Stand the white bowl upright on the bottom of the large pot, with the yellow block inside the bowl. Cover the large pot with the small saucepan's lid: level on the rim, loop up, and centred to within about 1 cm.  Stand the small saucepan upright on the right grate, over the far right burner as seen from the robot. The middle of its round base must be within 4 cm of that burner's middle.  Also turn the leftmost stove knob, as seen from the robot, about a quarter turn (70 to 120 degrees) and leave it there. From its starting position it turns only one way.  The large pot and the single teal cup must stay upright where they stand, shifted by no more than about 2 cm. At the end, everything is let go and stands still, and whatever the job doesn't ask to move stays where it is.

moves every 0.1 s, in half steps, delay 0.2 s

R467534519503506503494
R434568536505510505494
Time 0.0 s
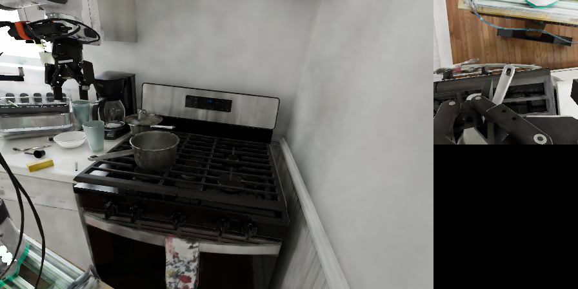C525 R399549401508595469404516525088e359471308

R403600553509516506491
R389618560509518506495
R387622561509520506491
R387620559511522507495
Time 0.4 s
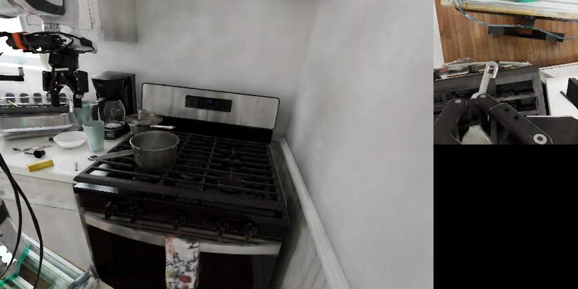C525 R390557405504596472405513529079e360470311

R387618559511524505491
R387616559513526505494
R387616559514526503490
R387616559514528503494
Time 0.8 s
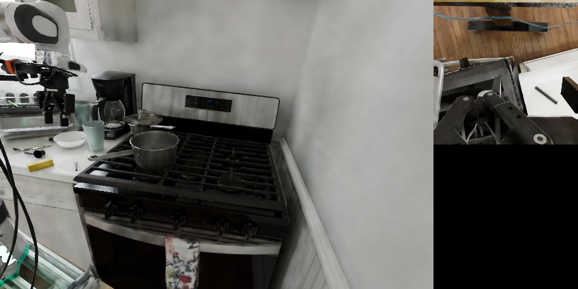C525 R373575414499597476408508539069e361467318

R385618559514528501490
R383618558514530501494
R390610554512528503492
R398602549512528503500
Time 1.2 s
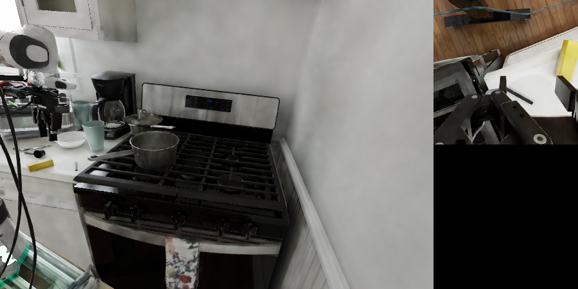C525 R357591423496599485414504550057e363465330

R420580540509522504500
R441558533505518503500
R465532525504512501500
R483512521502506500500
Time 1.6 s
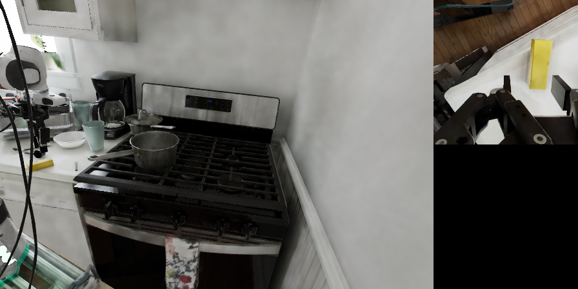C525 R343606428494599491420501560051e365465344

R492502517
R496498516
R497496514
R497498512
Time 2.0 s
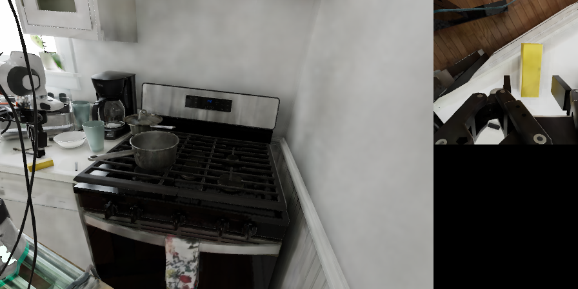C525 R340609429493599491422500562051e366465350

R498498510
R499500506
hold
hold
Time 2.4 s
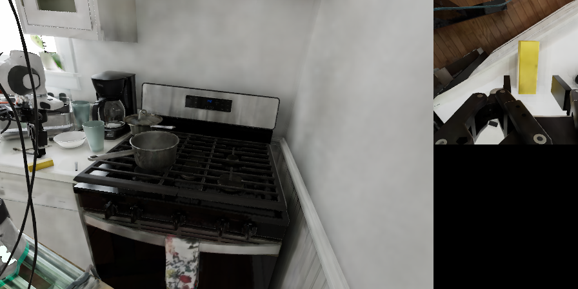C525 R340608431493599492422500563051e366465350

hold
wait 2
R497528497507500496500
R492554492512498493500
R491570486512498495500
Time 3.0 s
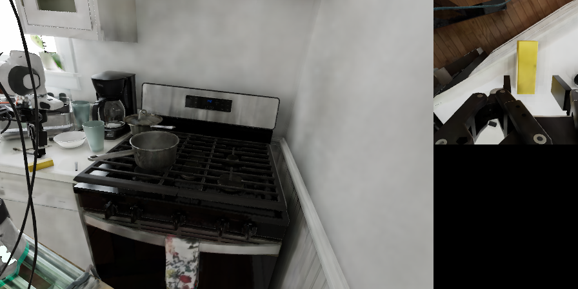C525 R340609431493600493422499563051e366465351

R493574480507498498500
R498568483
R502564490
R504546493
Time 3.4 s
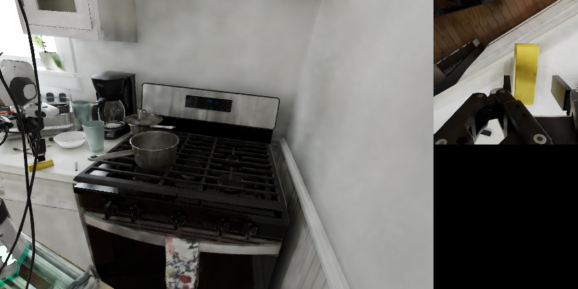C525 R338617431497600498421498562051e367467358

R508530494
R507514496
R509504498
R510500500500502498460
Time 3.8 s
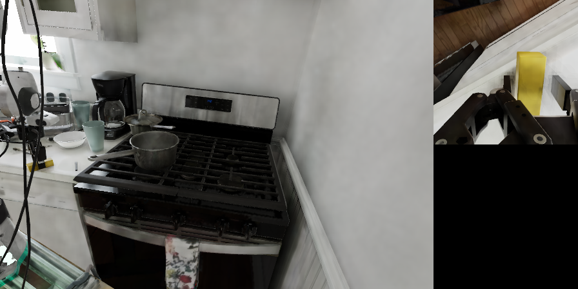C525 R337623430496600498421498561051e370469365

R510500500500502498460
R508500500500502498460
R504498499500500498461
R502498499500500500470
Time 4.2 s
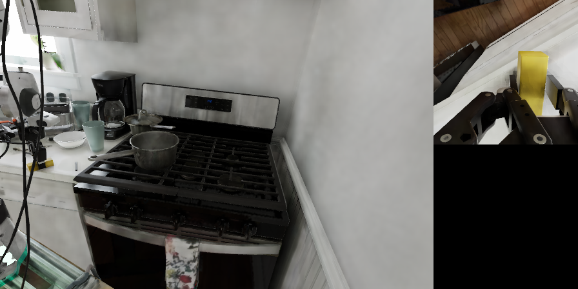C525 R338624430496600498422498562034e370469366

R501498496500500500480
R499498496500500500482
R499498496500500500482
R499498496500500500482
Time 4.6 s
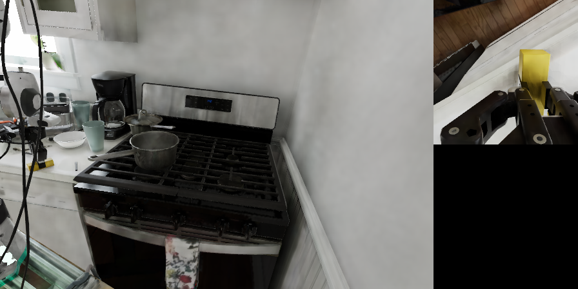C525 R338624430496600498422498562018e370469366

hold
hold
hold
hold
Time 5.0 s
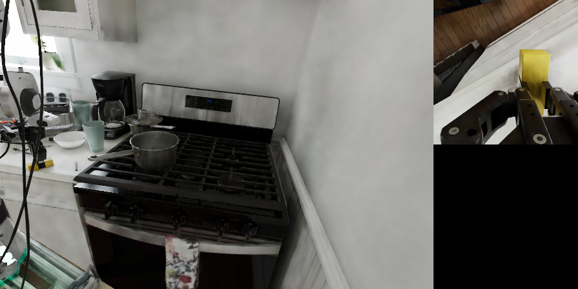C525 R338624430496600498422498562018e370469366

R502462499
R502424500
R515414539511506498490
R532416573521514499490
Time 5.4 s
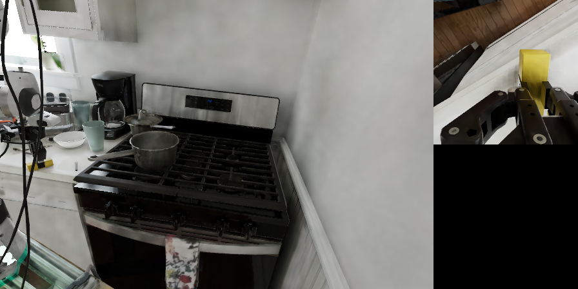C525 R338623430495600498422497563018e370469366

R544438609529522499490
R547462629532528504490
R535480646531534507490
R518492657526538512490
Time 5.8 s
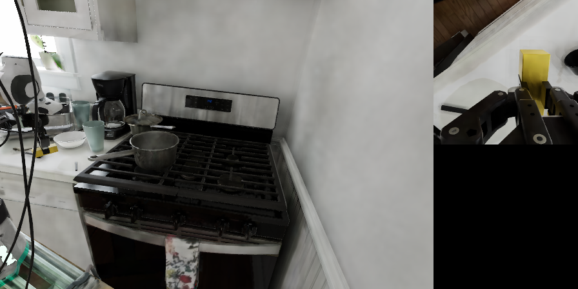C525 R341611440495599511428489568018e367466355

R488504660518540519490
R467510665513542524490
R450516655508540527490
R445518643504538526490
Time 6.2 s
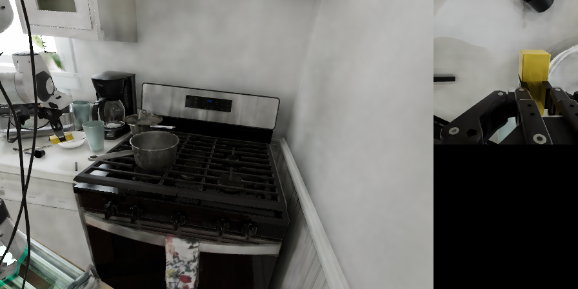C525 R345606460495596527442475578018e371468362

R452522612502528519490
R464522588501520515490
R480522557498512508490
R491522537499506504490
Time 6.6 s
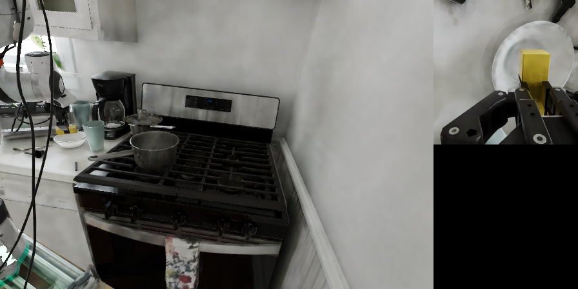C525 R338605477489594532460467586018e373472374

R498520524
R502518519
R502516517
R502516517
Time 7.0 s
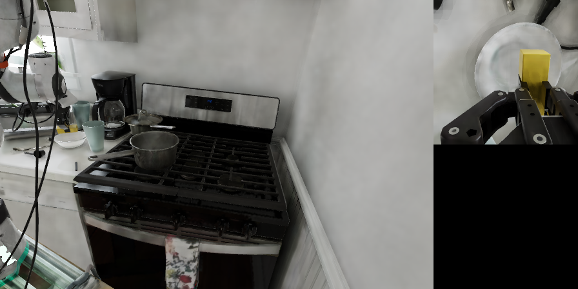C525 R336606481488594532464466587018e374474378

R501516515
R500512510
R501508506
hold
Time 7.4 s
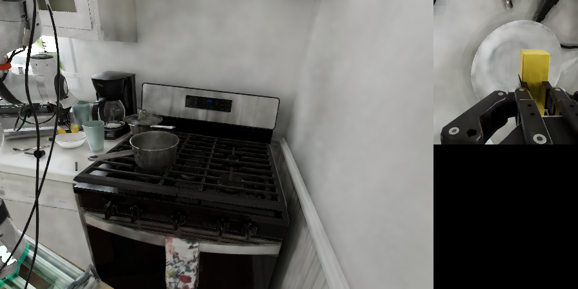C525 R336607483488594532465466587018e374475379

hold
R503496497
R503496497
R501496496
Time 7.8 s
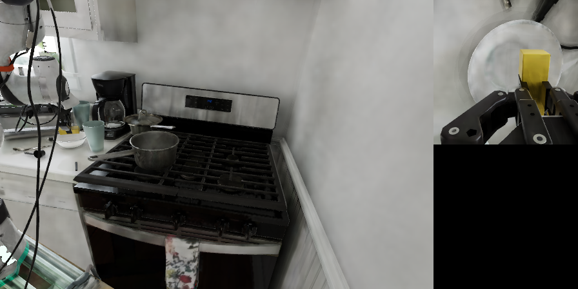C525 R336608484488594532465466587018e374476381

R501496496
R501496496
R503496497
R501496496
R503496497
R503496497
R501496496
R501496494
R501498494
R501500494
R501502494
R501502494
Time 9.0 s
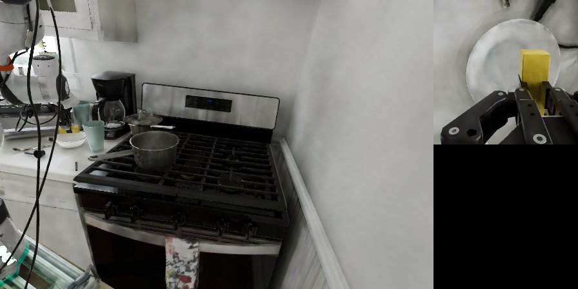C525 R336607484488594532465465587018e374476381

R501502496
hold
hold
hold
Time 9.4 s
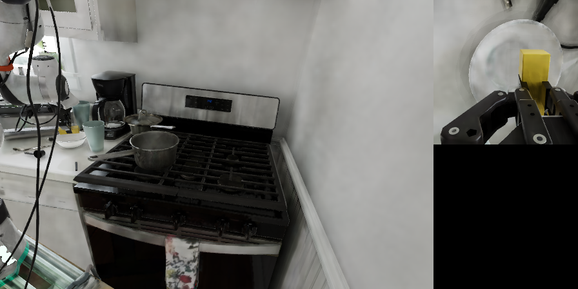C525 R336608484488594532464466587018e374476381

hold
R496522501
R493546502
R493566504
R489580510
R487566513
